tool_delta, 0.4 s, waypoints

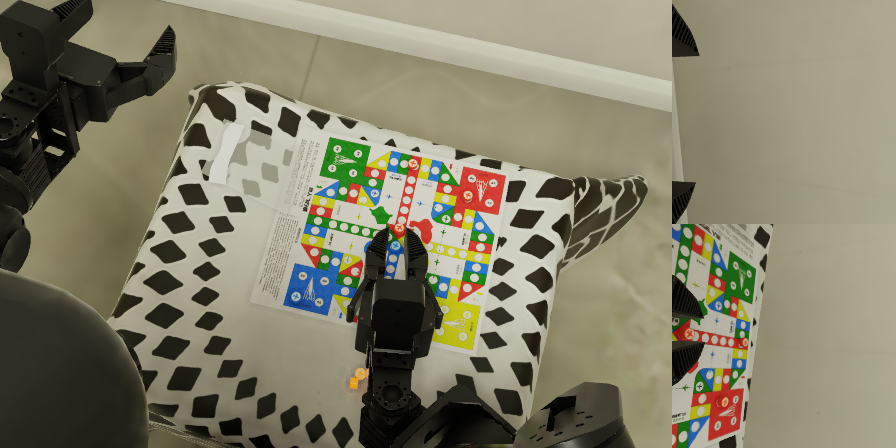R 71 931 338, 7 36 93, 100 0 -7, 18. L -219 784 554, 37 27 89, 92 0 -39, 94. Camera 967, 0 93 36, 100 0 0

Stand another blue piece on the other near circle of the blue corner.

R500497463463469521504
